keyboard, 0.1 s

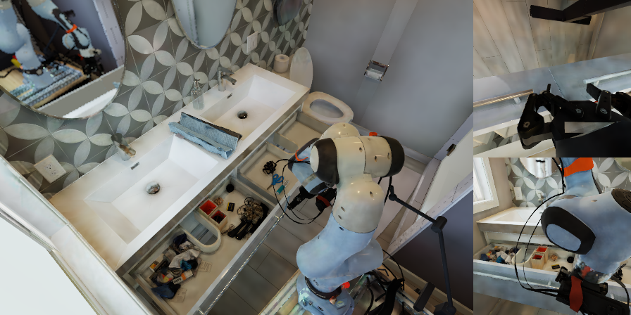R 278 1142 668, -35 94 1, -66 -24 -71, 84. Camera 1043, 0 76 65, 100 0 0

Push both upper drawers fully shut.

> r1 x1
